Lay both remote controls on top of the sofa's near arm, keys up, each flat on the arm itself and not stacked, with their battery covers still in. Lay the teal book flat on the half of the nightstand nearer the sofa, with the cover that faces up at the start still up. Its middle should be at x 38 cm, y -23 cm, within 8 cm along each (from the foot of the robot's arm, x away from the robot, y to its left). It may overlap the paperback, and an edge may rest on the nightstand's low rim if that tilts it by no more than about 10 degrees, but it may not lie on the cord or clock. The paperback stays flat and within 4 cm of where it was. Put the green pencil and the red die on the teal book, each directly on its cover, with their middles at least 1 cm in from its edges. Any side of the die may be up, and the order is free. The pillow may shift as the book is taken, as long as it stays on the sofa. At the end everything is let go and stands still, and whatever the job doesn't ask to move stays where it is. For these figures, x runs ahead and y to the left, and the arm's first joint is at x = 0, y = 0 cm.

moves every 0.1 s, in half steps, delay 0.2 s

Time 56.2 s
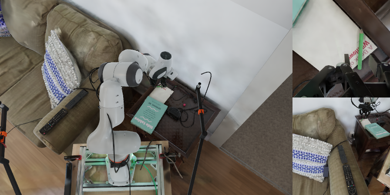C563 R526891469499600499490501599038e468747404

R516540518503494497500
R516534515
R516532515
R514528514
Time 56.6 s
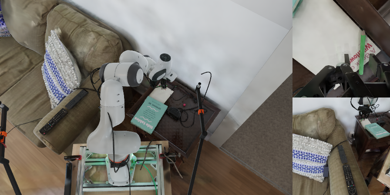C563 R526894469499600499489501599038e468750406

R514526514
R514524514
R514522514
R514522514
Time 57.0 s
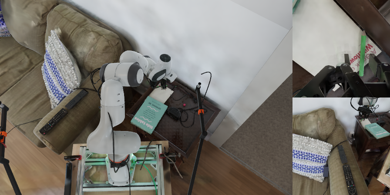C563 R526895469499600499489501599038e469751406

R514522514
R512520510
R509516508
R506508505
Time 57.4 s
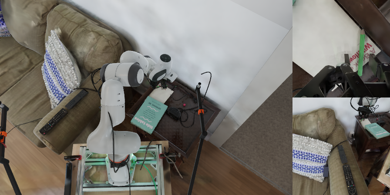C563 R527897470500600500488500599038e469752407

R502504504
hold
hold
hold
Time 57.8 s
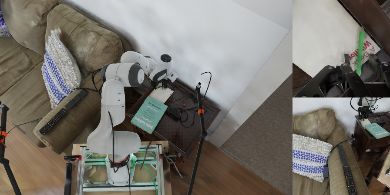C563 R528897471500600500487500599038e470754407

R498504499499500502461
R498504499499500502461
R498504499499500502464
R496506499499500502474
R493504497499500502484
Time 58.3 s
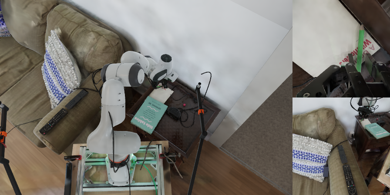C563 R529897471500600500487500599016e470754407

R491504498499500502493
R493504497499500502493
R493504497499500502493
R493504497
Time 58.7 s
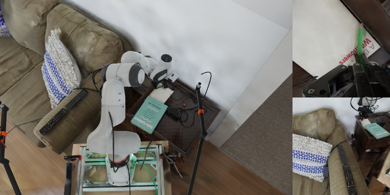C563 R529897471500600500487500599007e470754407

R493504497
R493484497
R494464498
R492432491499498502493
R490400487499494502493
R474388453496480505493
R456388418492466507493
R431402369490446510493
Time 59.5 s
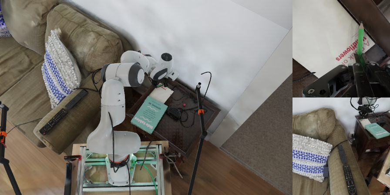C563 R529893473501600502485498599007e469751406

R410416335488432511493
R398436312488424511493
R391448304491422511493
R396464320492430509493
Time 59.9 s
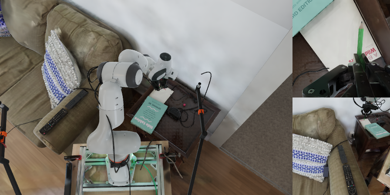C563 R523884461497600498460501592007e468739399

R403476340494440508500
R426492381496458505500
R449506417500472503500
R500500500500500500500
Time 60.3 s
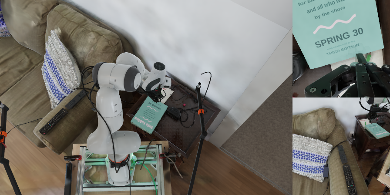C563 R510883438494599491432502573000e466728389

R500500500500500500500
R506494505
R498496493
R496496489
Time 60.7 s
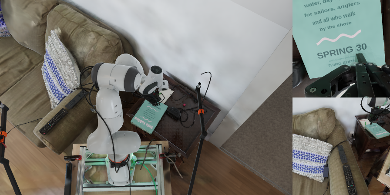C563 R508884435494599491427502568000e466727388

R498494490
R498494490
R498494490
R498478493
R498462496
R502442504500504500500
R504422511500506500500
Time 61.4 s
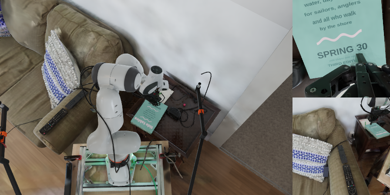C563 R508885435494599491427502568000e466727387

R507432526501516498514
R510448539503526497514
R516486554505536494528
R524516566508544491518
